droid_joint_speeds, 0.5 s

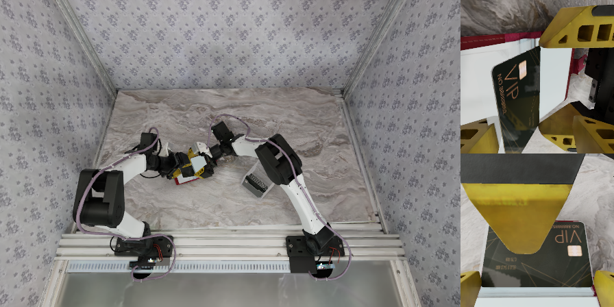R joints 40 140 95 -7 -63 -49, 310 149 30, -36 86 -35, 92 38 -2, 84. L joints -5 88 41 -22 39 -35, 290 180 51, 24 -64 -73, 30 -67 68, 50. Camera -167 -1 955, 50 0 -87, 0 -100 0

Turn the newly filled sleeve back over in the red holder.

[0.00, 0.00, 0.00, 0.00, 0.00, 0.00, 0.12, 0.00, 0.00, 0.00, 0.00, -0.01, 0.00, 0.46]
